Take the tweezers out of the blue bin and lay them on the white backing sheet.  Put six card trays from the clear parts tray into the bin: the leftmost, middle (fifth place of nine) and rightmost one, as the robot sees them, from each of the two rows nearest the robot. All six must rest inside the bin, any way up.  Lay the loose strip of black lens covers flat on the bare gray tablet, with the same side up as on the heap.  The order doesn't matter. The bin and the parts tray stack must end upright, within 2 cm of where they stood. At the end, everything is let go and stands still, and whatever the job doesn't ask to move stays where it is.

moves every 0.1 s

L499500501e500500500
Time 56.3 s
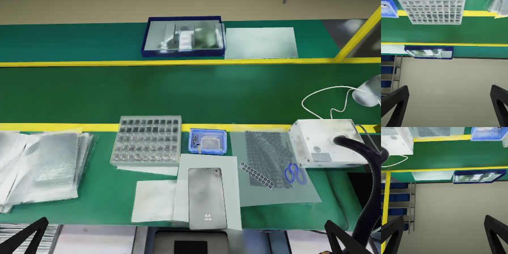C562 R558570246504561579400499506089e588583150 L429571248504562578400504502089e392584153

L497498502501499498500e500501501
L492495504501497497500e500503502
L487492507502496495500e500504503
L482489509503495493500e500505503
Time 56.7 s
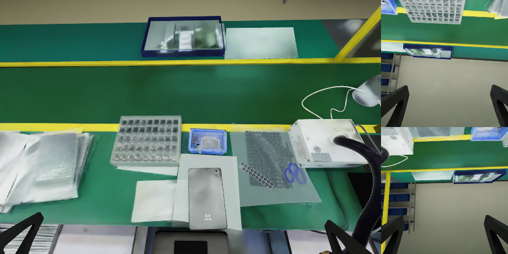C562 R558570246504561579400499506089e588583150 L426570250505562578400509500089e392585154

L478489511504494492500e501507504
L475488513504493491500e501509506
L473488514504492489500e501509508
L469487515504491487500e501510509
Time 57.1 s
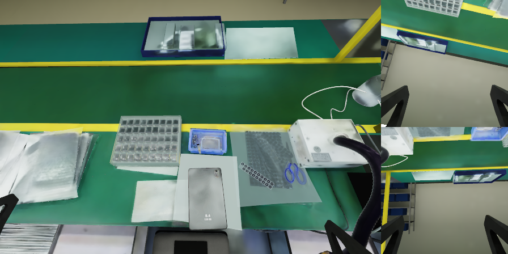C562 R558570246504561579400499506089e588583150 L417567255508559581403524492089e392588157

L465490516504491487500e501512510
L463492518504490486500e502512512
L464494519504491484500e502513514
L464498520503491483500e502513517
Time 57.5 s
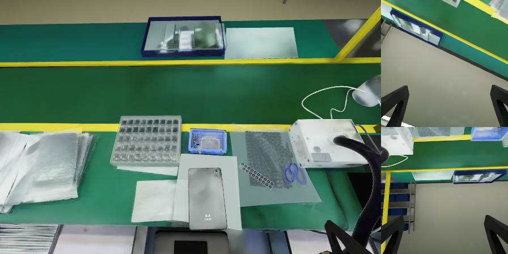C562 R558570246504561579400499506089e588583150 L404567263510555583412544482089e392593162

L465502522502491483500e503514519
L467506525502492483500e503513522
L470510528501493482500e504513524
L476514531500494481500e505512526
